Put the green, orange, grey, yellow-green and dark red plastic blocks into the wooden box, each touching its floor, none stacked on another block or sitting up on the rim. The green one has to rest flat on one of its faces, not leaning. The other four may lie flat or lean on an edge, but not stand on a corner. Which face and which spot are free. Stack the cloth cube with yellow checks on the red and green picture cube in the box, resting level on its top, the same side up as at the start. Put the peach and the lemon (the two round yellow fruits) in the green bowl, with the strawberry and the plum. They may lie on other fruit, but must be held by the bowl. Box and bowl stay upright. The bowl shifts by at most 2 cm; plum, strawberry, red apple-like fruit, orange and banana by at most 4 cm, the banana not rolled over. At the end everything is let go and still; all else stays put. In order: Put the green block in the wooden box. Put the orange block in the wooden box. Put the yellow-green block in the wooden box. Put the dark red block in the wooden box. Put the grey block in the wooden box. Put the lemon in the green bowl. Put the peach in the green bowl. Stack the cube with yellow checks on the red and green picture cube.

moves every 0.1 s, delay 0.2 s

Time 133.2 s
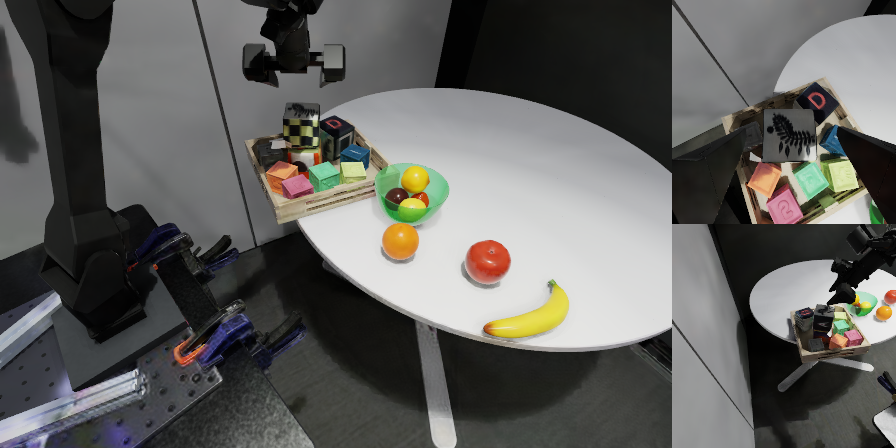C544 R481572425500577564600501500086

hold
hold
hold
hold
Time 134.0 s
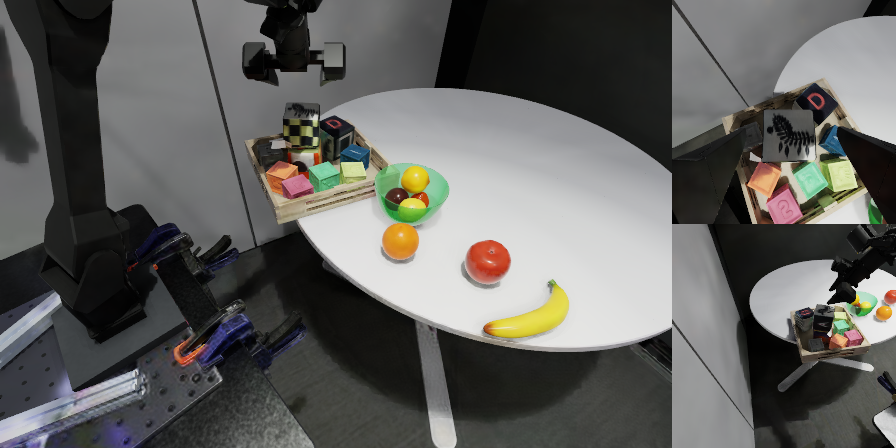C544 R481571425500577564600501500086

hold
hold
hold
hold
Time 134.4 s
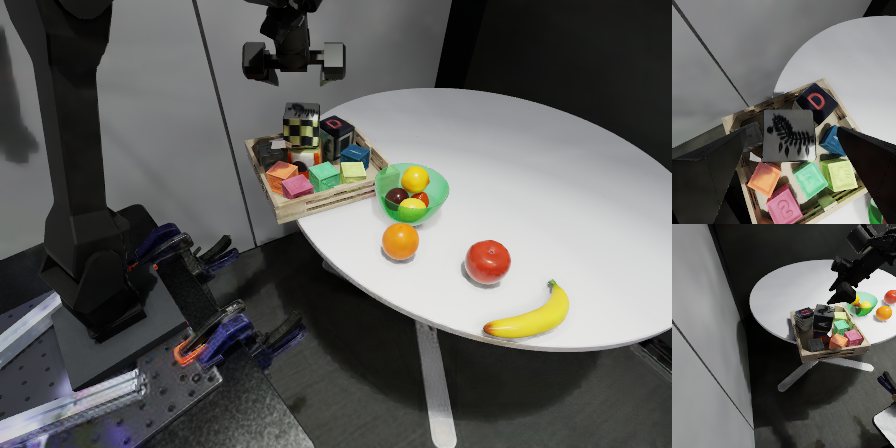C544 R481571425500577564600501500086

done
